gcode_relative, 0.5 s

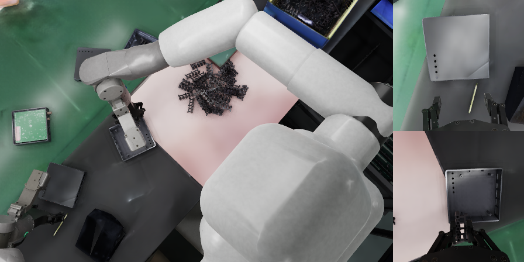R 402 41 92, -19 7 -98, 36 93 0, 16. L 404 392 69, 8 -15 -99, -89 -46 0, 72. Camera 132 68 1154, 11 -12 -99, -73 -68 0

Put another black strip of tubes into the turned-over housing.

T1 G91 G1 X-18.2 Y5.6 Z-21.6 A0.0 B0.0 C-0.1 S0.0
T2 G91 G1 X0.0 Y0.0 Z0.0 A0.0 B0.0 C0.0 S72.4
